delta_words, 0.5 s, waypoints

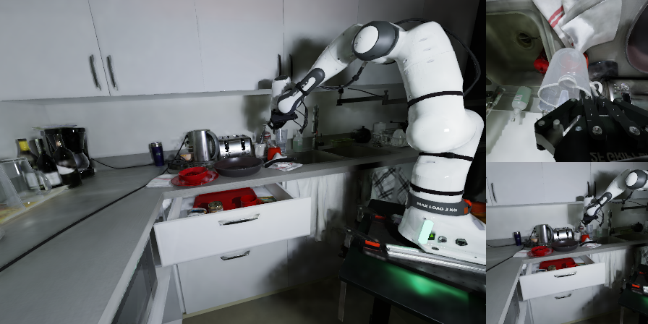R 199 115 1195, -1 84 55, -99 7 -13, 7. Camera 338, -2 24 97, 100 7 0

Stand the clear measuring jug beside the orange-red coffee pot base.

R left 93 down 36 away 27 ccw 27 tipright 1 close 7
